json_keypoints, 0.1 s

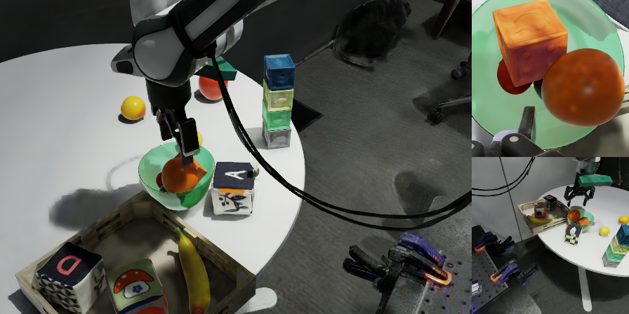R 635 -69 155, -7 4 -100, -86 50 8, 87. Camera 149 545 830, 38 -64 -66, -86 -51 0
{"arm": {"points": [642.5, -73.2, 274.5, 680.9, -95.8, 150.8, 588.2, -42.1, 158.9]}}

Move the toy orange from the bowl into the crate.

{"arm": {"points": [648.1, -74.9, 270.5, 687.6, -96.5, 146.8, 593.8, -43.2, 154.9]}}
